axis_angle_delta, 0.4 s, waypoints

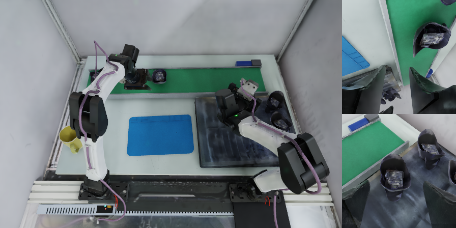R 353 -283 165, 73 -64 -24, -66 -75 3, 84. L 456 138 140, 32 -19 -93, 94 -7 34, 37. Camera -173 9 950, 50 2 -86, 1 -100 -2

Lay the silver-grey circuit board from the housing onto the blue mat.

right position: 0.0 0.0 0.0; gripper: 8.5
left position: 2.4 -1.5 -0.5; rotation: -0.46 -0.36 0.81 8.6; gripper: 3.6
